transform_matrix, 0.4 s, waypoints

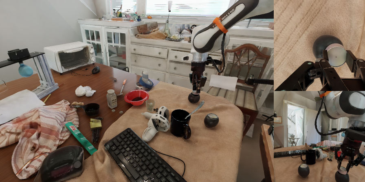R 464 -249 81, -16 17 -97, -64 73 23, 37. Camera 382 544 503, 45 -73 -51, -85 -52 0
matrix: -0.753 -0.638 -0.161 0.464 -0.657 0.735 0.167 -0.249 0.012 0.231 -0.973 0.081; gripper: 0.037

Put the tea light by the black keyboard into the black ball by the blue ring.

matrix: -0.753 -0.655 -0.063 0.465 -0.658 0.744 0.116 -0.248 -0.029 0.129 -0.991 0.069; gripper: 0.000
